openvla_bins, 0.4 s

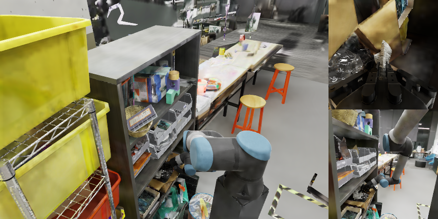R -27 457 1682, -83 47 30, -53 -51 -68, 13. Camera 721, 0 -84 -54

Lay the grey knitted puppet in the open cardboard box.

126 128 129 127 129 129 1
